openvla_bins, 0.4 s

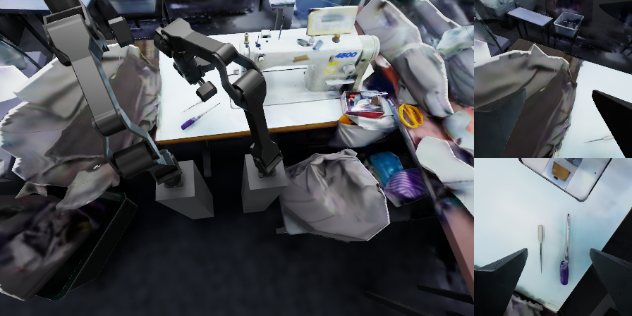R -133 -250 794, 14 26 96, 61 74 -29, 81. L -385 -321 608, -35 -39 85, 89 -43 17, 85. Camera 774, 0 -36 -93

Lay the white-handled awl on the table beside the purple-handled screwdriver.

128 128 125 128 128 128 255 128 128 128 128 128 128 253
